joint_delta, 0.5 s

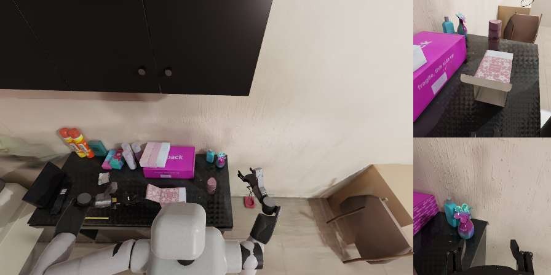R joints -5 9 33 -125 -2 46 51, 465 -313 212, 92 28 -28, 29 -96 -1, 70. L joints 61 73 -42 -94 -49 -8 -69, 321 345 115, 31 -79 -53, -93 -38 1, 27. Camera -107 -45 1167, 66 -2 -75, 0 -100 3

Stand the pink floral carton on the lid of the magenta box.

L541611582506459387549499
